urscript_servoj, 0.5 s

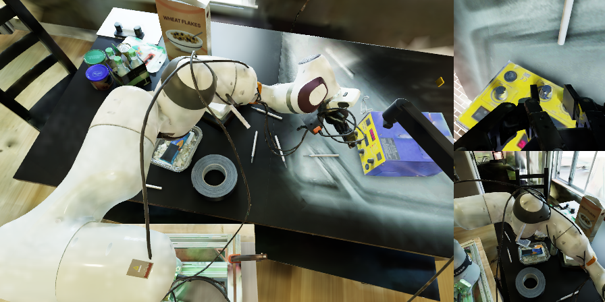R joints -5 91 -65 -76 31 137 34, 396 -653 68, -45 -58 -68, 84 -1 -55, 33. Camera -10 -188 809, 44 -3 -90, 0 -100 4
servoj([-0.0863, 1.5878, -1.1368, -1.3207, 0.5494, 2.3918, 0.5873])
rq_move(161)

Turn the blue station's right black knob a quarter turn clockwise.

servoj([-0.3513, 1.7058, -1.1285, -0.8947, 0.3372, 2.2015, 0.7003])
rq_move(159)
